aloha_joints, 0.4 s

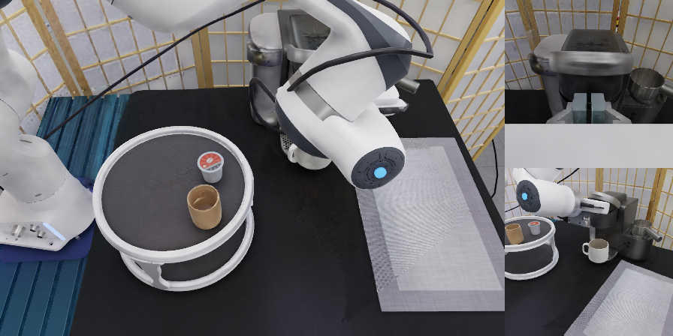R joints -4 18 -7 -112 69 94 92, 579 92 304, 0 93 -36, 100 1 1, 5. Camera 408 -444 785, 3 58 -81, 100 -5 0
[-0.075, 0.311, -0.124, -1.963, 1.201, 1.646, 1.605, 0.06]

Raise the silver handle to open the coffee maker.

[0.003, 0.181, -0.108, -1.993, 1.106, 1.807, 1.784, 0.06]
